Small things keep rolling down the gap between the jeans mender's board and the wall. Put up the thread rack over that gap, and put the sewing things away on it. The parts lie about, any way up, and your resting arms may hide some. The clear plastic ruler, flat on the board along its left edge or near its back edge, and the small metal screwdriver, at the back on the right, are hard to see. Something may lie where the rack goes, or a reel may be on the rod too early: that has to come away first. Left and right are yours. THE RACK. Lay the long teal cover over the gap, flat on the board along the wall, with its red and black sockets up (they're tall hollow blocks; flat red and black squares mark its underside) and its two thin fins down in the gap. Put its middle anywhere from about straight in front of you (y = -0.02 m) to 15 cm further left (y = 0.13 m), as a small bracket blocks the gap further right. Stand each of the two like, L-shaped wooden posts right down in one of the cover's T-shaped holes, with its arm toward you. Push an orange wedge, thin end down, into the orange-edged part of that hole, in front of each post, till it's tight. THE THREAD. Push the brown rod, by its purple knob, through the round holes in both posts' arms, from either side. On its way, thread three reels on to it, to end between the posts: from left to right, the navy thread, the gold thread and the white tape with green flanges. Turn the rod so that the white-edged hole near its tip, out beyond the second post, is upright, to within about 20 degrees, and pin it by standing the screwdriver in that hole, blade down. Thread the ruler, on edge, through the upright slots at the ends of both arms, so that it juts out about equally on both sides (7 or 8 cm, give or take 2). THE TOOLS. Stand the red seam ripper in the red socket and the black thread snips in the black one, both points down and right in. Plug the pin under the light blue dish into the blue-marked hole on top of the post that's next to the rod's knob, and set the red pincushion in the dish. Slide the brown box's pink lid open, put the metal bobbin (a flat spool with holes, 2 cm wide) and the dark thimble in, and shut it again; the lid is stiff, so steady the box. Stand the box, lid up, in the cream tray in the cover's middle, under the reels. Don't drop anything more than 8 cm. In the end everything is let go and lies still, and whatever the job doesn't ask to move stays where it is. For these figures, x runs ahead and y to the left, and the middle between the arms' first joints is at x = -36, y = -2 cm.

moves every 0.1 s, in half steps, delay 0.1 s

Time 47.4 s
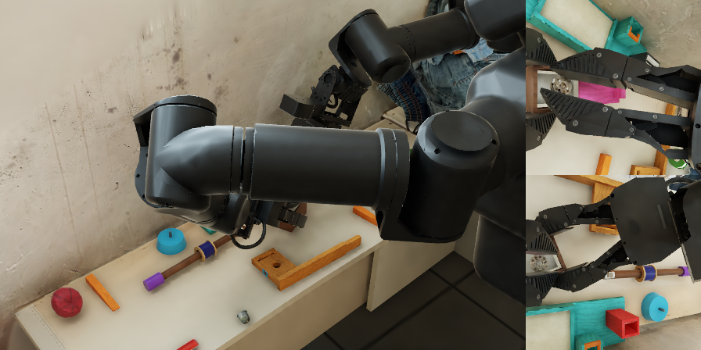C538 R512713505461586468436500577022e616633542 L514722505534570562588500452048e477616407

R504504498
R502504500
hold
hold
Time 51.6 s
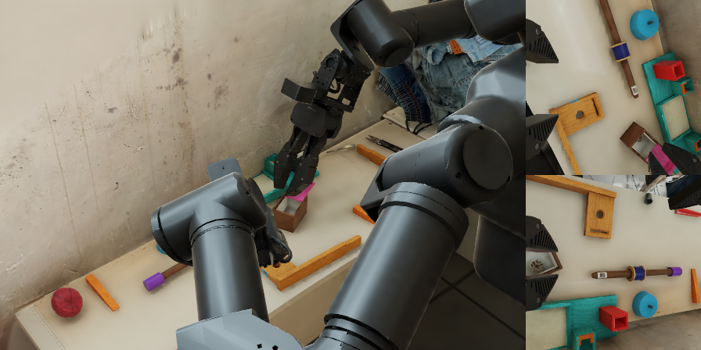C538 R512705504461586468436500577027e616629544 L496704450498589545594486532061e508639344

L486504462494484499500
L488510463494486497500
L490510463494486497500
L491508469494488499500
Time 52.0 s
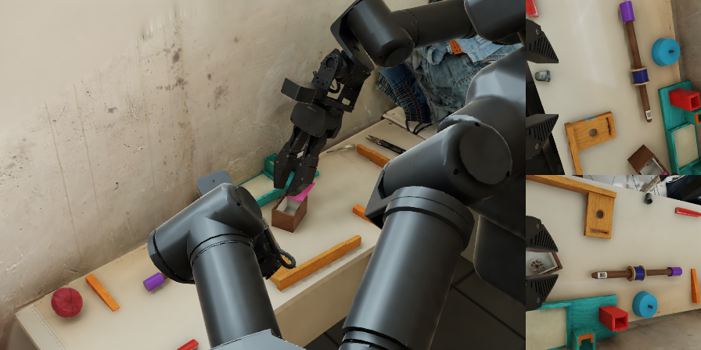C538 R512705504461586468436500577027e616629544 L493705443494591541590487542061e513640341

L496508478496492498500e507484489
L499510490e501484492
L498514496
L500514500
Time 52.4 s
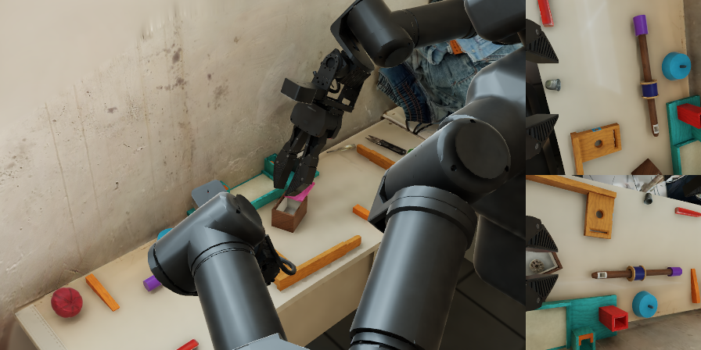C538 R512705504461586468436500577027e616629544 L492707440494592539588487546061e515639339

L502514500
L502514502
L502512502
L502506502
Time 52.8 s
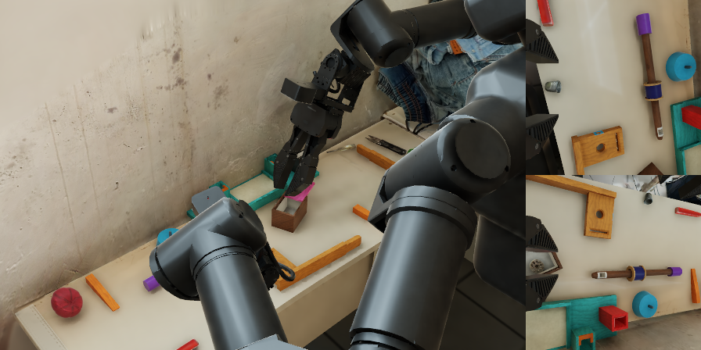C538 R512705504461586468436500577027e616629544 L493710440494592538588487546061e515639339

hold
hold
hold
L499514506500502500486
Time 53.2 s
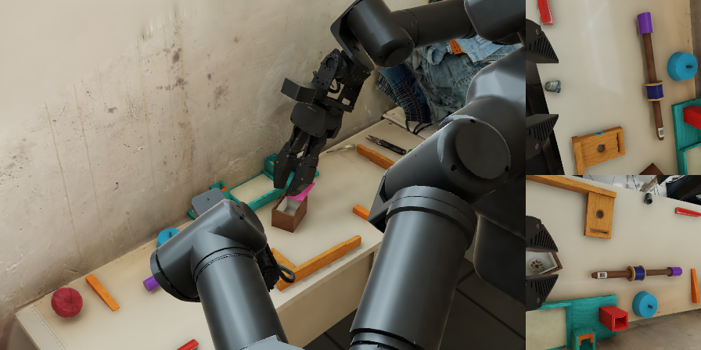C538 R512705504461586468436500577027e616629544 L493710440494592538588487546061e515640339

L499530508500502500486
L501536508500502500479
L503532508500502500486
L503526506500502498491
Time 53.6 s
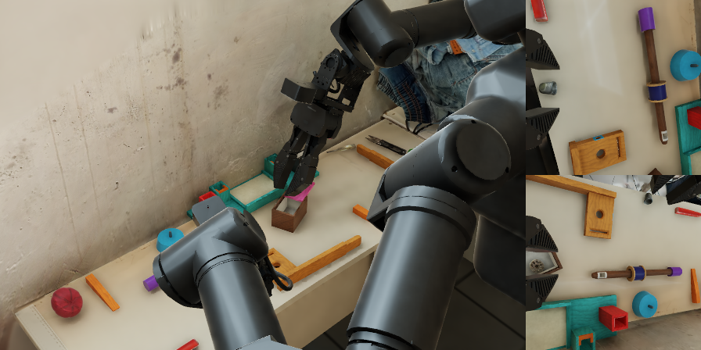C538 R512705504461586468436500577027e616629544 L492716442494592539588487545040e514640340

L502516504
L500512502
L500512504
L502514502
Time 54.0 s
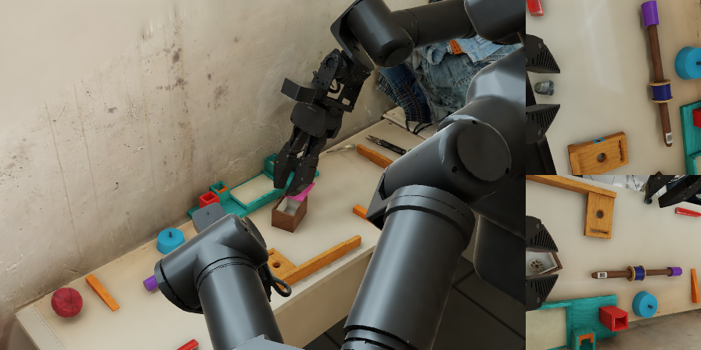C538 R512705504461586468436500577027e616629544 L492720442495592539588486545037e513641341

L502514502
L502508502
L500508502
L498508504
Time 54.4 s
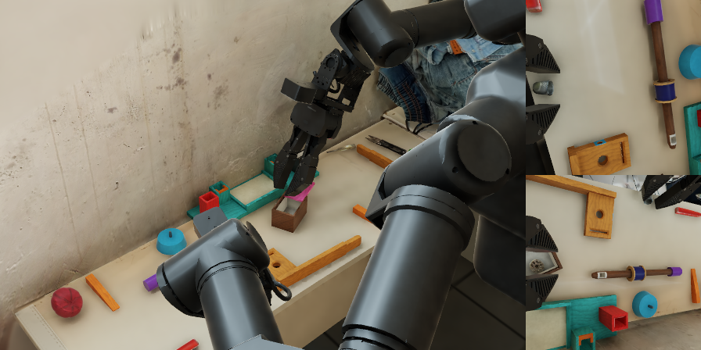C538 R512705504461586468436500577027e616629544 L492721443495592539588486544037e513641341

L500506502500502500474
L500502502500502502474
L500500500500500502480
L502500500500500500492
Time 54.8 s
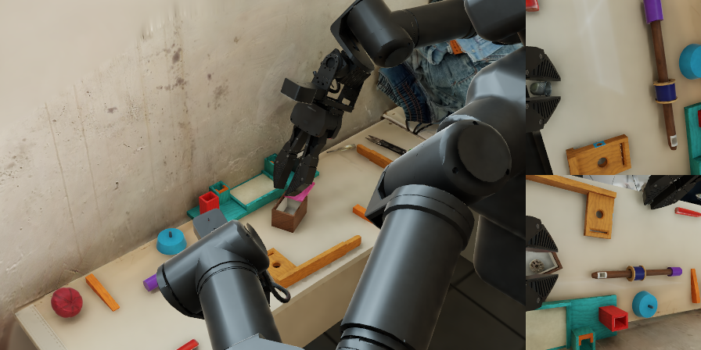C538 R512705504461586468436500577027e616629544 L492722443494592539589487544018e512641341

L502500500500500500494
L502500500500500500494
L502500500500500500493
hold
L500500500500500500504
hold
L500500500500500500490
R516498498495500506500 L500482500
R531498495491500509500 L502464502500500500504
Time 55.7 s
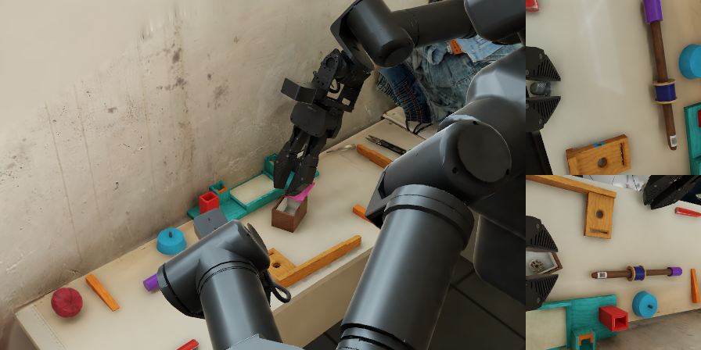C538 R512704504460586467436500577027e618630544 L492722443495592539589487544018e512641342

R547504493486500515500 L504450520500506502500
R553504489482500518500 L509444535500512502500
R545508494487500513500 L503456532500510502500
R541508494489500511500 L506474543500514502500
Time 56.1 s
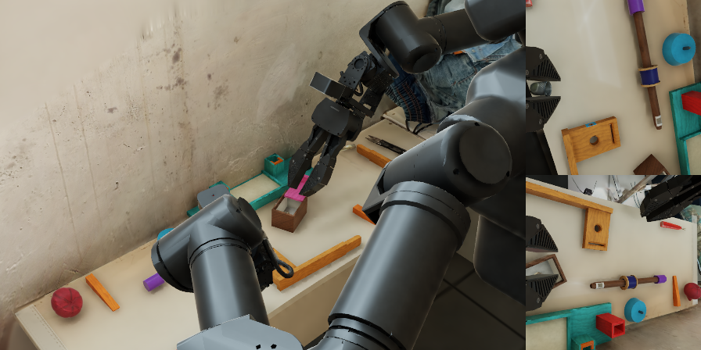C538 R521704503451577459436500577027e634633546 L494712448497592539591486540018e504636346

R539502490486500515500 L516482558500520500500
R547506493484500515500 L520484564500522500500
R541508494489500511500 L520486564500522500500
R535510493493500505500 L520488562498524502500
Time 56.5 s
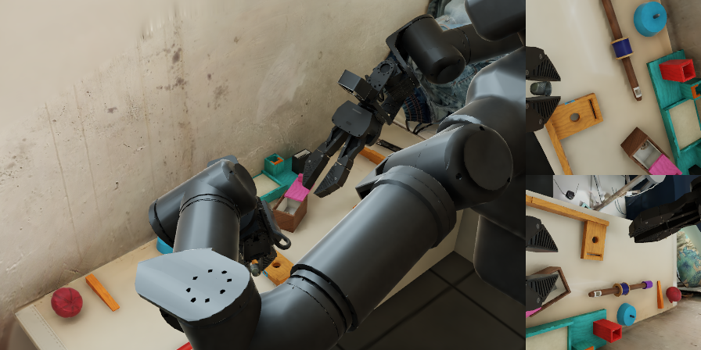C538 R527703502443567452436499576027e646636546 L499708461503592540596486526018e491622358

R529506491493500505500 L518490556498524502500
R519504496 L520490556498526502500
R510508497 L522490561498526500500
R504504496 L516486560500524500500
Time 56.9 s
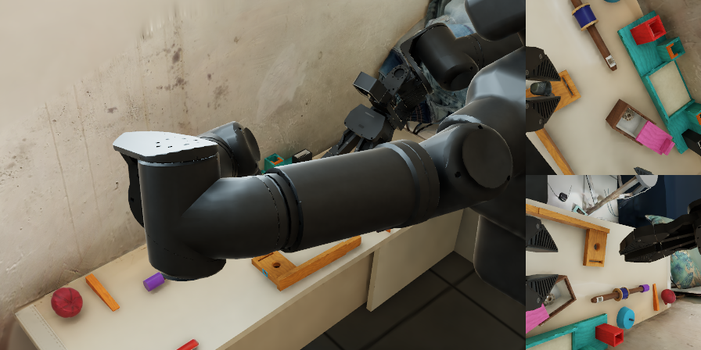C538 R530703501441564450436500577027e652636545 L503705472509592538599486510018e481604375

R504504496 L516488560500524502500
R504502496 L518486564500524502500
R504502498 L519484566500524500500
L517484566500522500500
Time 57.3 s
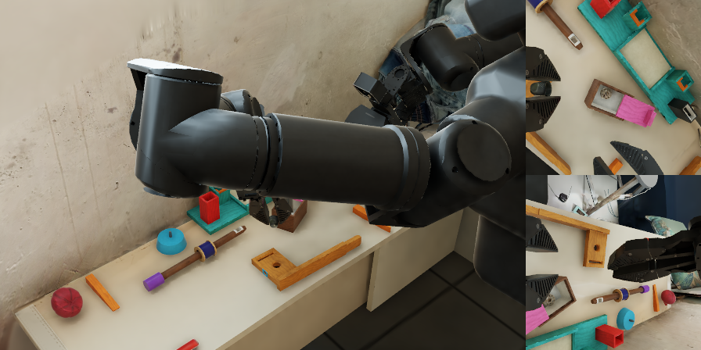C538 R531704501441564450436500576027e652636545 L508702486517592535599486490018e479595396

L517484568502522502500
L517486566502520502500
L512490543502512500500
L509500535500508500500
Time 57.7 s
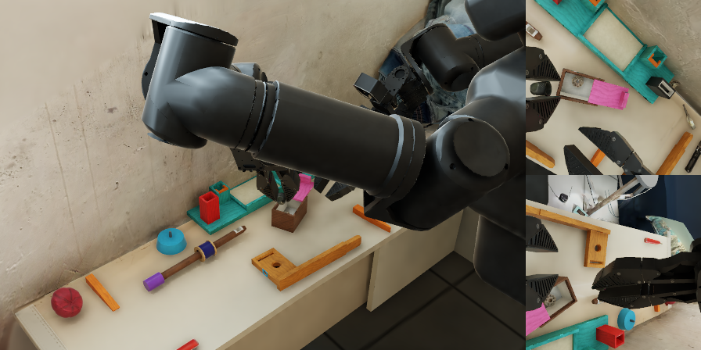C538 R531704501441564450436500577027e652636545 L511699497520592534596487477018e481591409

L511508535500508500500
L512506537500510500500
L509506529500506500500
L506504525500504500500
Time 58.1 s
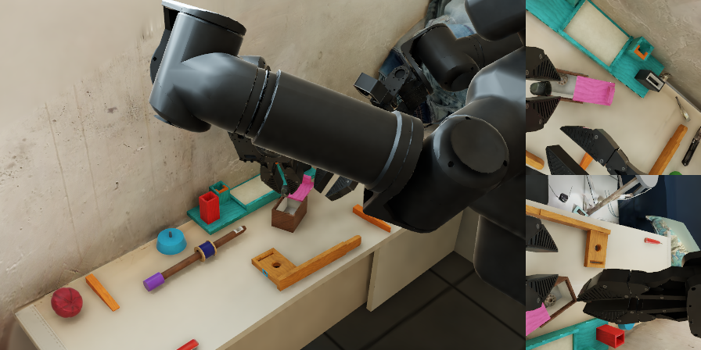C538 R531704501441564450436500577027e652636545 L513701503522592532595487472018e482592416

L505508515
L501512508
L502514504
L502514504
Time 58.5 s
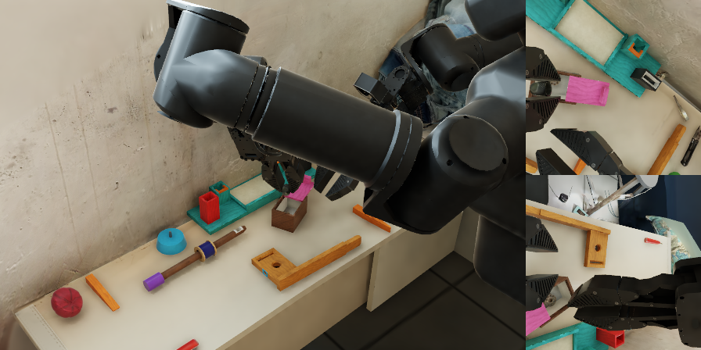C538 R531704501441564450436500577027e652636545 L514703505523592532595486471018e482593419

L500514504
L500510502
L500506502
hold
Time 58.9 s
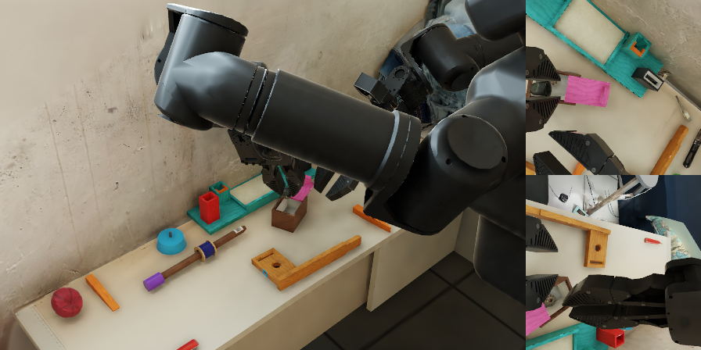C538 R531704501441564450436500577027e652636545 L514705505523592532595486471018e482594420

hold
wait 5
L496502498502498500500
L493506493502494500500
L497516490
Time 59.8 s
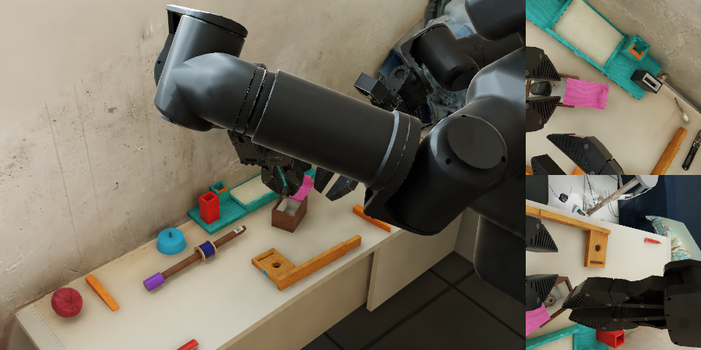C538 R531704501441564450436500576027e652636545 L513706506521592533595488473018e482595420

L503522492
L504522496
L502520498
L500512498
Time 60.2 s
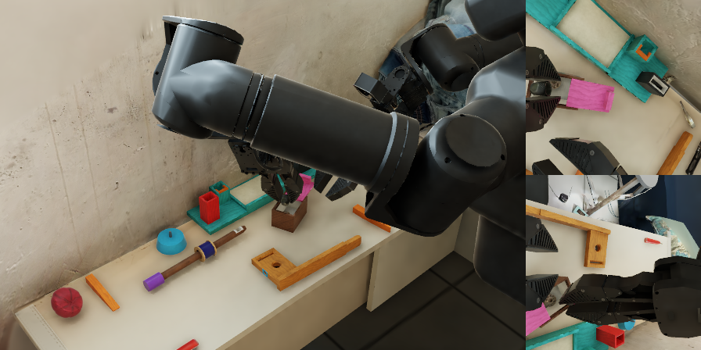C538 R531704501441564450436500576027e652636545 L513710505522592533596487474018e481597420

L498510498
L498512500
L500516498
L502516498
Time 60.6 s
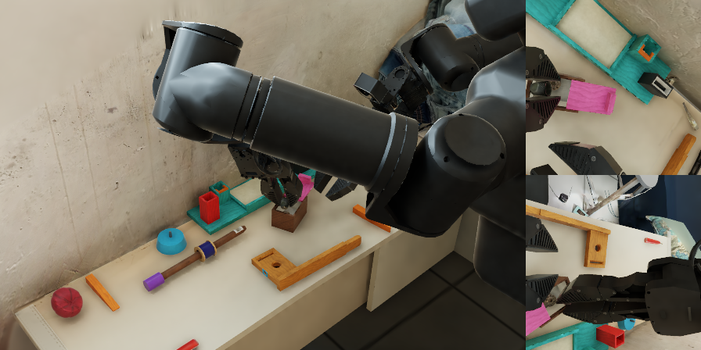C538 R531704501441564450436500576027e652636545 L513712505522592533596487474018e481598420

L500510498
hold
L500500500500500500514
L500500500500500500507
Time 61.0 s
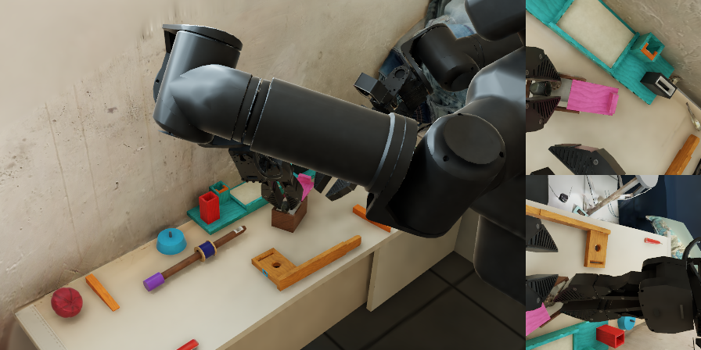C538 R531704501441564450436500576027e652636545 L513713505522592533596487474020e481599421

hold
hold
hold
hold
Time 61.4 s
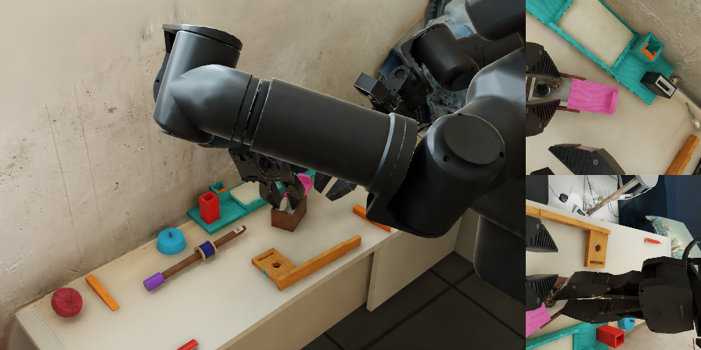C538 R531704501441564450436500576027e652636545 L513713505522592533596487474025e481599420

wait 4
R497498510500512496500 L500484498
R494496519501524492500 L500468498
R494490521501530490507 L500446500
R494490523501532490507 L502434502
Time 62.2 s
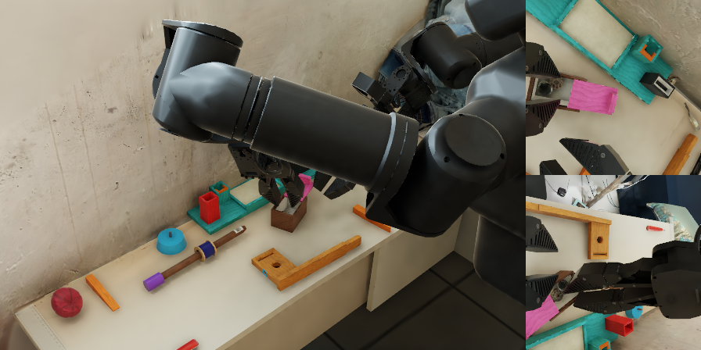C538 R530704504438567460448503585028e652636545 L513708504522592533596487474025e481597418

R494488521503532490508 L500462500514508499525
R494490519503534490505 L499496494526512499525
R493488513501532490506 L504522480529512495539
R493492513499532490500 L508526481529514495527
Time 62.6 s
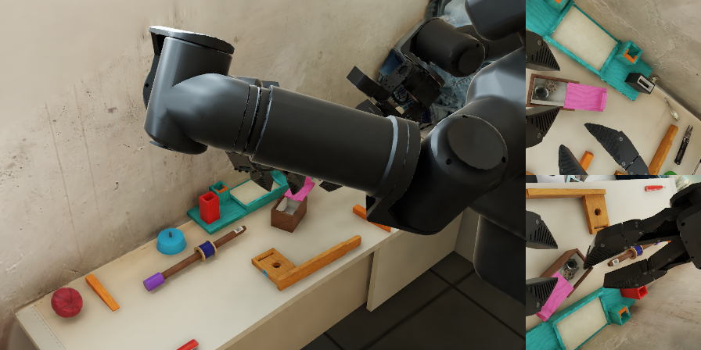C538 R530703509436573477472505596036e650636545 L511704504524586546593493465052e479599408

R492490515501534492506 L506526482529514495525
R495492514501534490500 L504526484529514495514
R495492512499532490506e469528491 L504530484523510494508
R490494515499532490500e467530489 L501530486519508496500
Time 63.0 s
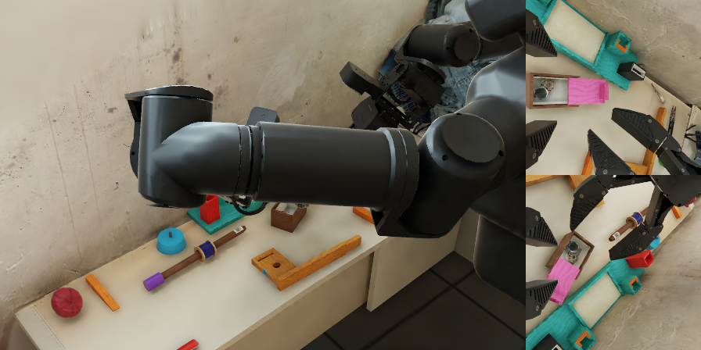C538 R529701513438578494497505600042e645639545 L512709502531574560589499455077e477608398

R492496517499534490500 L501518492510504497500
R492494515501534490500 L499510494
R492494517501534490500
R492494517499534490500
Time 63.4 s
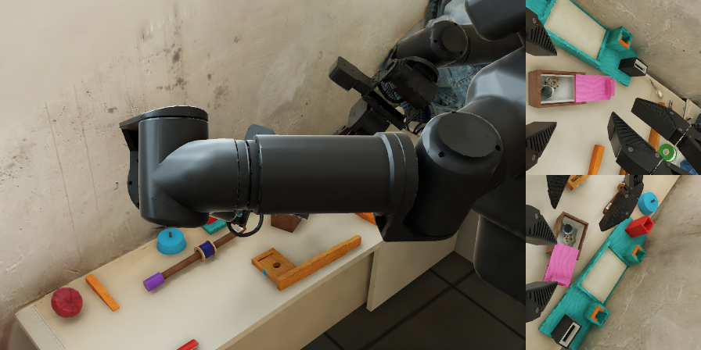C538 R528701517445583510523503597045e638643543 L512712501533571562588500453077e477612396

R492494519499532490500
R492496517499528492500
R492496515501522494500
R493502509500512496500
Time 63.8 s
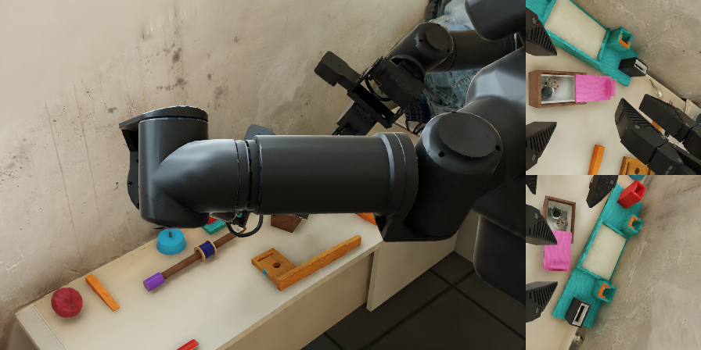C538 R528700521453586522543501590045e633646541 L512712501533571562588500453077e477612396

R493508505498506498500
R493512505
R495514506500506498500
R498510504
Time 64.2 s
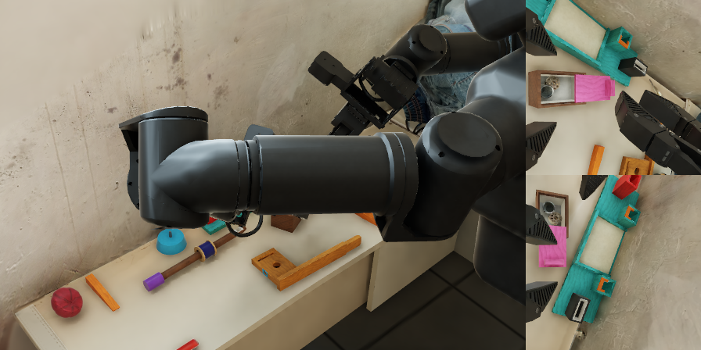C538 R526701523455586523547501589045e631646540 L512712501533571562588500453077e477612396

R498506500
hold
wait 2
R492516501500498500491 L504516504
R488528501500498500491 L505530507500498500500
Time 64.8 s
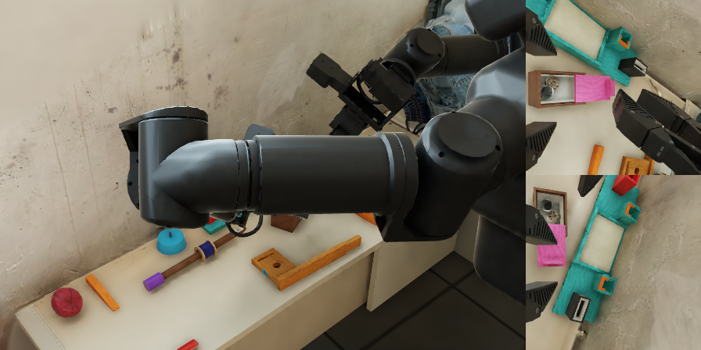C538 R525703523455586523547501588043e630647540 L512712501533570563588500453077e477613397

R494524499500498500493 L504526502
R496520500498498500494 L504522504
R496520502500500500495 L503520508
R496520504 L503520506
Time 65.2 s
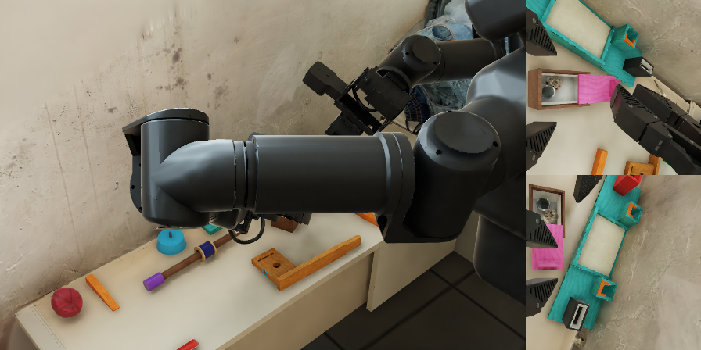C538 R524707524455586523546501589034e629648539 L513717502533571563589500454077e477615400

R496516498 L502516504
R496514502 L504514504
R496514502 L503514506
R498514500 L503514506
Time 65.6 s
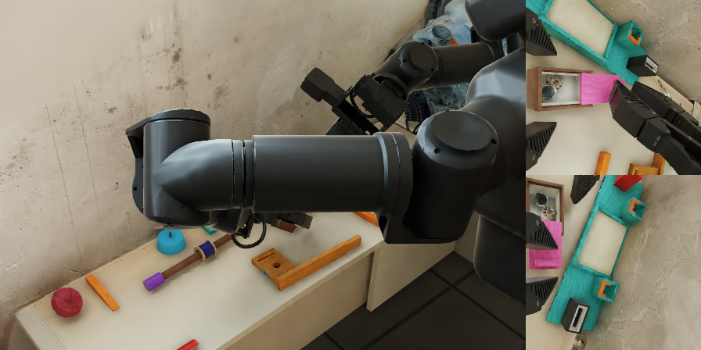C538 R523710524455586523546500589033e629649538 L513720503533571563589499454077e477617402

R498514500 L503514506
R498510500498498500468 L502510502500498500460
R498504500498498500468 L500504502500498500460
R500500504500500500478 L500500502500500500460
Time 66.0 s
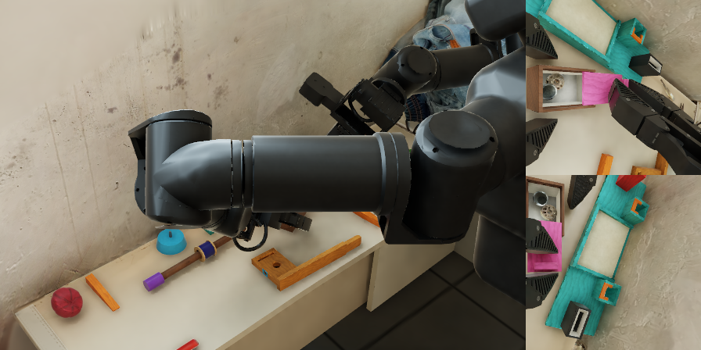C538 R522712523454586522545501589008e629650538 L514722504533571563589500454051e477618403

R502502502500500498494 L500500502500500500476
R502500500500500498494 L502500500500500500481
R502500500500500500494 L502500500500500500481
L502500500500500500481
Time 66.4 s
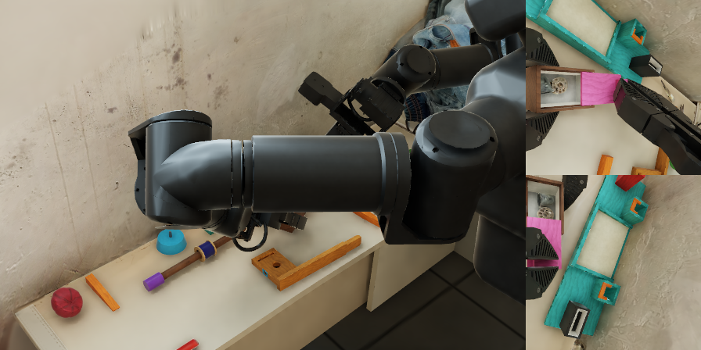C538 R523712523454586522545501589008e628650538 L513722504532571563589500454048e477618403

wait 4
R495500489
R488500477
R483500466
R480500460
